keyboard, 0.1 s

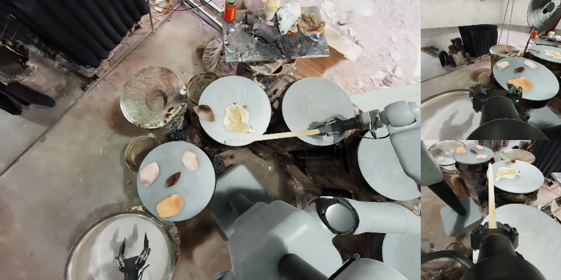R 532 825 172, -56 82 -6, -12 -1 99, 26. L -320 770 -299, -20 59 78, 97 0 25, 88. Camera 1675, 0 99 16, 100 0 0

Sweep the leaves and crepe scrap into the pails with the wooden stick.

R> f5 x26
